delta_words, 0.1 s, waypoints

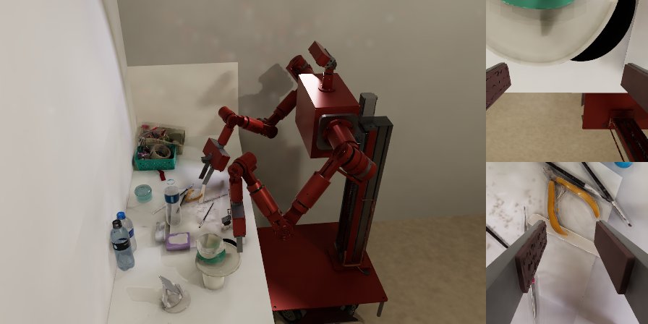R -176 1177 1585, -44 87 -22, -40 2 91, 39. L -17 1125 1152, 3 100 0, -11 0 99, 94. Camera 1260, 0 56 83, 100 0 0

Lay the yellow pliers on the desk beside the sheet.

R left 25 down 18 near 42 ccw 2 tipleft 2 close 2 L right 0 tipaway 0
